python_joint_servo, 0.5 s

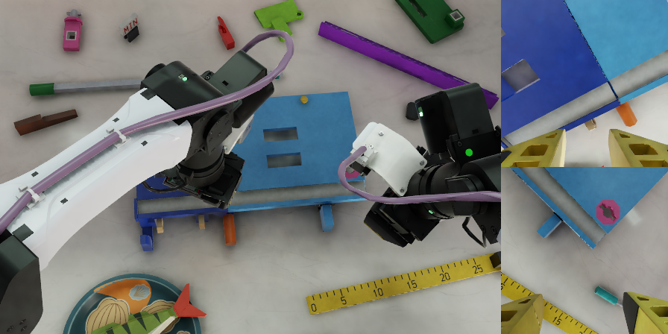R joints 16 76 61 -54 -5 -35, 278 -213 138, 30 18 -94, 77 -63 12, 53. L joints -42 120 104 -70 0 -17, 313 23 91, 4 -4 -100, -42 -91 1, 29. Camera 3 2 859, 40 -5 -91, -3 -100 4
right.servo_j([0.283, 1.329, 1.057, -0.949, -0.093, -0.609])
right.gripper.move(0.053)
left.servo_j([-0.734, 2.094, 1.811, -1.221, -0.003, -0.300])
left.gripper.move(0.029)

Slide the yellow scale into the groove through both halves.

right.servo_j([0.440, 1.366, 0.966, -1.012, -0.045, -0.912])
right.gripper.move(0.054)
left.servo_j([-0.624, 2.132, 1.847, -1.203, 0.064, 0.270])
left.gripper.move(0.030)
